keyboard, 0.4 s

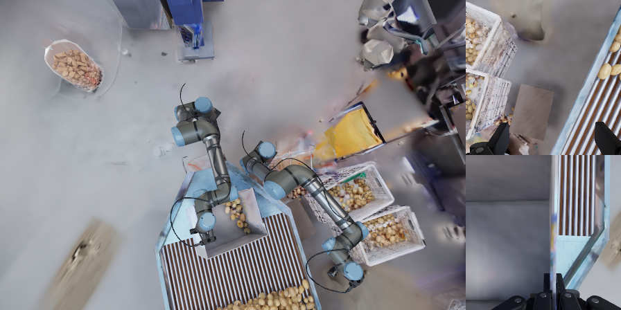R -191 1376 -222, -25 92 -31, -90 -34 -27, 6. L 583 1378 -406, 18 96 -21, -74 -1 -67, 88. Camera 1761, 0 99 16, 100 0 0

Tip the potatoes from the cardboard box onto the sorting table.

R> a18 f14 s6 i1 l3 x6
